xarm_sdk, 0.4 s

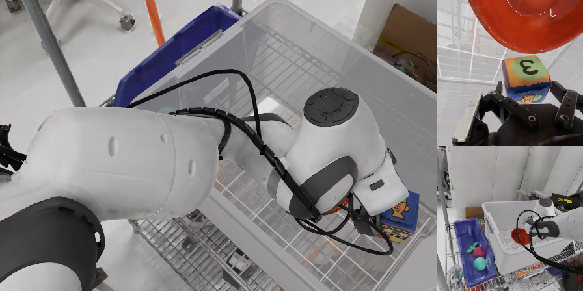R 821 -152 72, 32 -35 -88, 90 41 17, 88. Camera 381 -173 829, 35 37 -86, 73 -69 0
arm.set_servo_cartesian([821.1, -152.5, 72.1, 169.1, 26.6, 109.5])
arm.set_gripper_position(850)

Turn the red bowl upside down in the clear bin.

arm.set_servo_cartesian([820.2, -146.6, 130.6, 170.6, 26.5, 113.3])
